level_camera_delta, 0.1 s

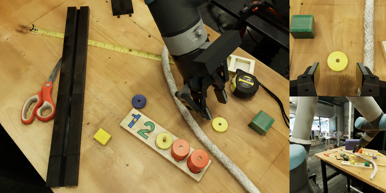R 144 474 222, 44 79 -43, -70 0 -71, 46. Camera 538, -1 89 46, 100 1 0

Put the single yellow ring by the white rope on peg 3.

R501502500500500500499
